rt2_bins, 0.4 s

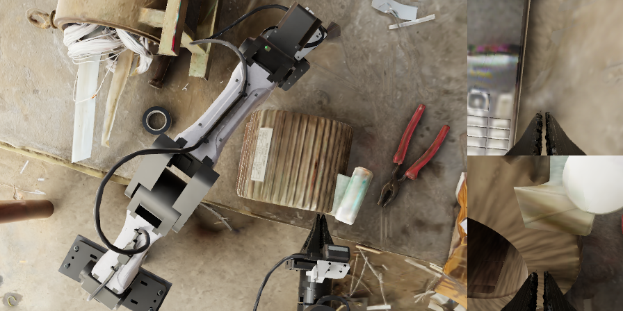R 286 -73 110, 91 35 -24, 35 -94 -2, 8. L 541 119 13, 33 -10 -94, -30 -95 0, 6. Camera 285 122 967, 4 0 -100, 47 -88 2

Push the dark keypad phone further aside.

0 128 128 128 128 128 128 233 140 141 124 127 121 147 240
